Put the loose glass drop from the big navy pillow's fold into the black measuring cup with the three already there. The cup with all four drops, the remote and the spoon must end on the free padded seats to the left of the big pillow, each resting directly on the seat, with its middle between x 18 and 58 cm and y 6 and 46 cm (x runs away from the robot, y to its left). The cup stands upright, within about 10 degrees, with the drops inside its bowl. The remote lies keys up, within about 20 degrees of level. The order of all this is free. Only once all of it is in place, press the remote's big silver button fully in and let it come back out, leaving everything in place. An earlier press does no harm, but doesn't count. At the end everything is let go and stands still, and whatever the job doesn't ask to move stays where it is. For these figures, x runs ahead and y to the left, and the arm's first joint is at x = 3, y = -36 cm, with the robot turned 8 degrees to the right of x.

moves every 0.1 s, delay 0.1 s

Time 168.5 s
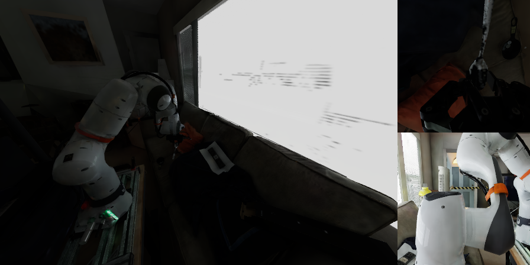C529 R444658482495598521400496496037e444521382

R474510522501495500490
R473513523501495500490
R473516524501495500490
R469519527501495500490
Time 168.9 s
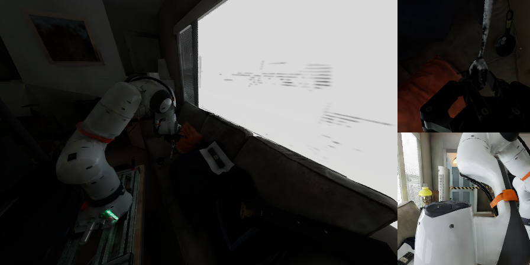C529 R436662489493598521401495490037e443525387

R475516523501496500490
R474518523501496500490
R474521524502495500490
R472524526502495500490
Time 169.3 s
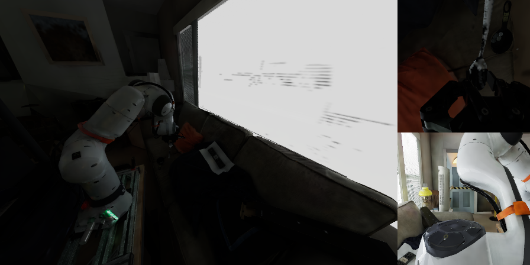C529 R428667494492597521401495486037e441531393

R477520522502496500490
R476522523502495500490
R476524524502495500490
R474527526502494500490
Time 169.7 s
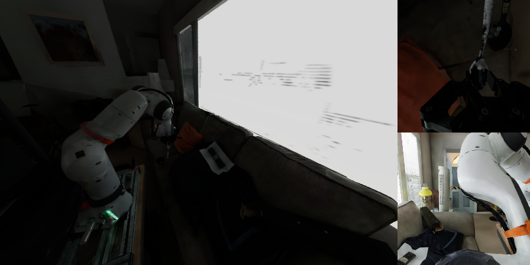C529 R420674501490597521402494480037e438539399

R479522521501495500490
R481527520501495500490
R483532520502495500490
R484538520502494500490
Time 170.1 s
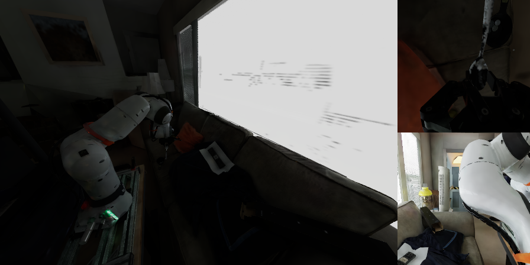C529 R414681505489597520403494478037e436546404

R487531517502495500490
R490535514502496500490
R494538512502497500490
R497543510502498500490
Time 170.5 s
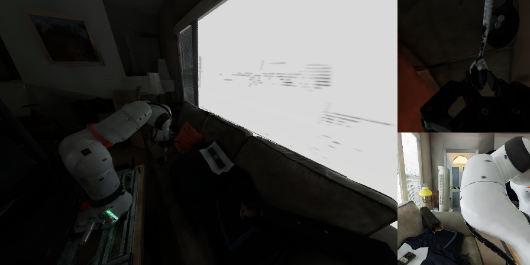C529 R410693509488597519403493475037e433558408

R498533509503498500490
R498533509503498500490
R498529510504498500490
R498526510504498500490
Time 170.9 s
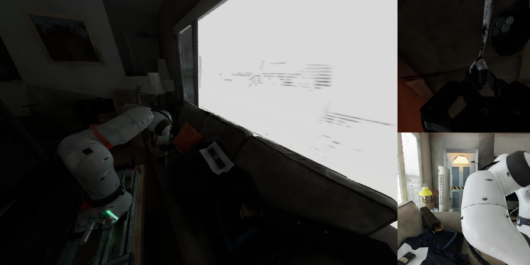C529 R410704508488598518403493475037e431567410

R498519510504498500490
R498516510504498500490
R498513509504498500490
R498509509504498500490
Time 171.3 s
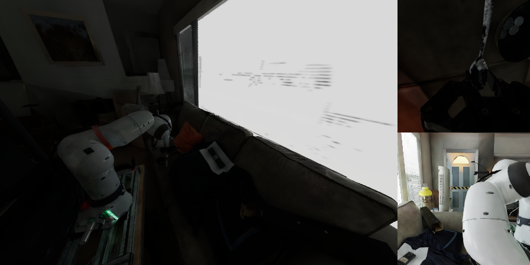C529 R410711509489598518404493474037e430573410

R498508508504498500490
R498507507504499500490
R498507507504499500490
R497507507504499501490
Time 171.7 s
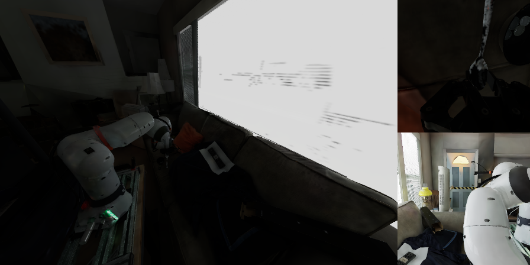C529 R410714509489598518404494474037e429576410

R497507507504499501490
R497507507504498501490e494509501
R497504507504498501490e495506501
R497501507504499501490
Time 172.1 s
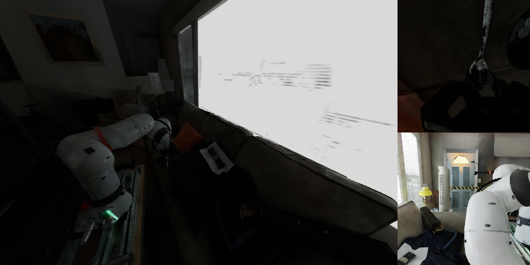C529 R410717509489598518404494474037e428578410

R496498508504499501490
R496497507504499501490
R496497506504499502490
R497497506504500502490
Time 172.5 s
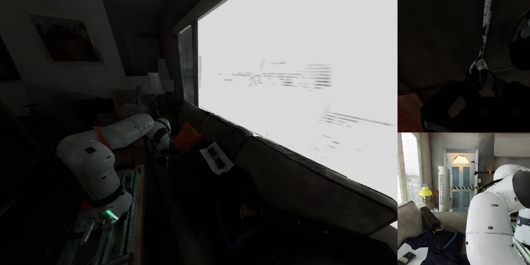C529 R410717510489598519404495473037e427579411

R497498504503500502490
R498499502
R498500500
R498500499
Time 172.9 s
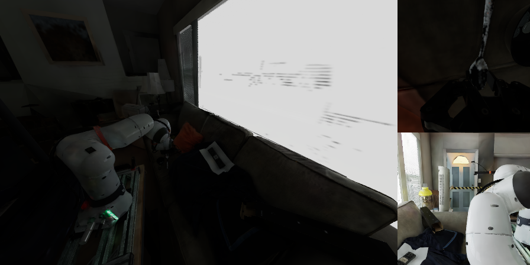C529 R410716511488597522404494473037e427579411

R498500498
R499500498
R499500498
R499500498
R499500498
R499500498
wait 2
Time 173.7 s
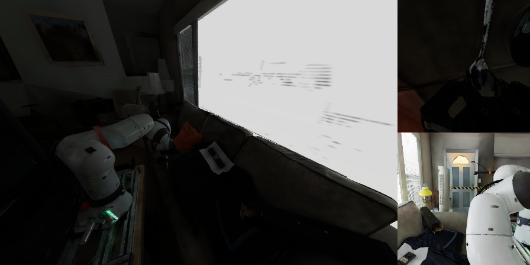C529 R409717511488597522404494473037e427579411

hold
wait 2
R501499500500500500516
R501498500500500500516
R500498500500500500516
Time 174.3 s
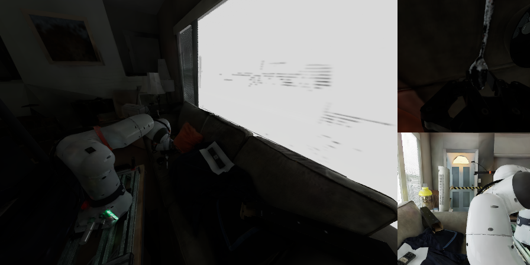C529 R409717511488597522404494473044e427579411

R500498500499500500509
hold
hold
hold
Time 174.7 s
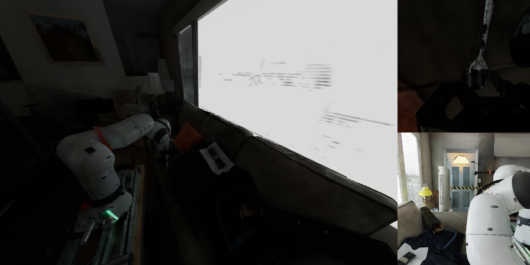C529 R409716511487597522404494473053e427579411

hold
hold
hold
hold
hold
